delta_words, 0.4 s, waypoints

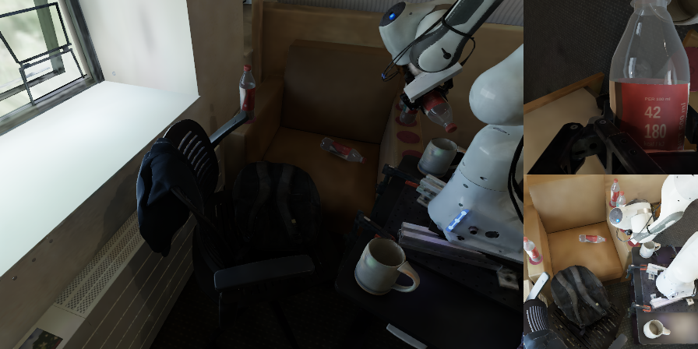R 538 433 844, 65 75 11, -76 65 3, 62. Camera 588, 1 65 76, 100 -1 0

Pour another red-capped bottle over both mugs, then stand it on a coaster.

R right 10 down 5 away 9 tipnear 6 ccw 4 tipright 5 close 40
